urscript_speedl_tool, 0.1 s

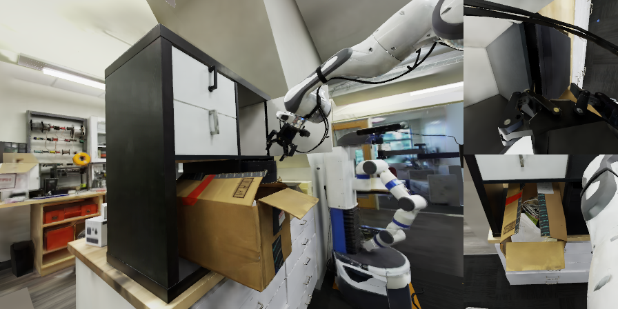R 206 -33 874, -47 77 44, 55 64 -53, 88. Camera 356, 0 -6 100, 100 5 0

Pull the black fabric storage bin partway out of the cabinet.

speedl(in_tool([-0.009, 0.005, 0.092, -0.13, 0.03, -0.02]), a=5)
rq_move(0)
